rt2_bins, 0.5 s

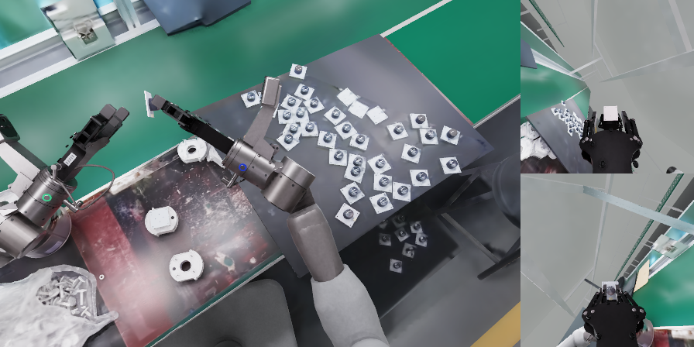R 475 -42 310, 62 72 32, 50 -4 -87, 19. L 476 38 301, 51 -80 33, -50 4 87, 59. Camera 126 -125 785, 37 -10 -93, -23 -97 1

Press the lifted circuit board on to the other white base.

0 128 128 128 128 128 128 255 129 125 129 127 128 129 43
